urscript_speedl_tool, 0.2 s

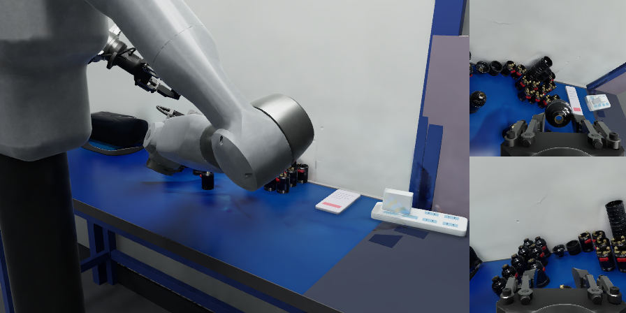R -77 346 1143, 15 31 94, 90 35 -26, 51. L -151 209 1198, 83 55 2, 45 -66 -60, 39. Camera 475, 0 31 95, 100 0 0

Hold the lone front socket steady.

speedl(in_tool([-0.104, 0.029, -0.044, -0.61, 0.14, -1.17]), a=5) # right
rq_move(106) # right
speedl(in_tool([0.002, -0.002, 0.003, -0.01, 0.01, 0.02]), a=5) # left
rq_move(174) # left
